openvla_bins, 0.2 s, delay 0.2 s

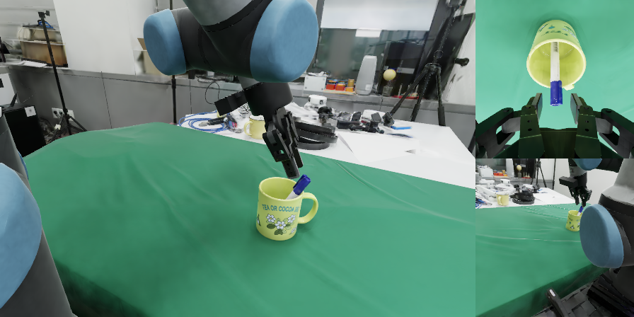R 101 10 464, 38 89 25, 34 -38 86, 36. Camera 352, 4 -91 -42

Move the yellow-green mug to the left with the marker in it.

127 128 136 134 120 144 83
